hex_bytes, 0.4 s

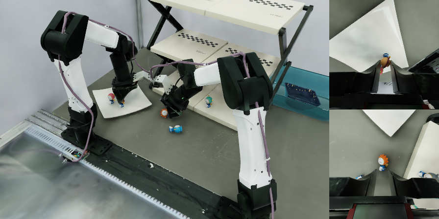R 29 665 761, -56 77 31, 37 -10 92, 37. L -180 650 830, 18 98 -9, 4 -10 -99, 29. Camera 700, 0 65 76, 100 0 0

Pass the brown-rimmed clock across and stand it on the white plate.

7E07FD84A7FF7FE7FB9067E980780C7D97E383FDB4
